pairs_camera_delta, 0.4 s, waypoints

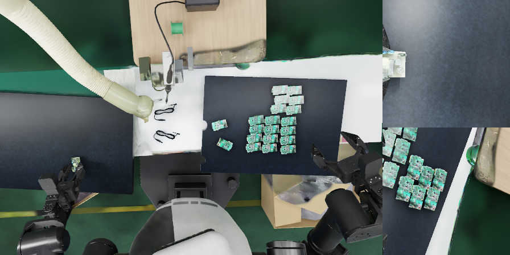R 437 29 936, -23 -65 72, 92 -38 -5, 92. L -460 149 1143, -6 -58 81, 99 -12 -2, 30. Camera 1176, 0 16 -99

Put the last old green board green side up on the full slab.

L: position x=-2 y=+2 z=-23 rotation rx=+0.2 ry=-0.3 rz=+0.0 grip=-30
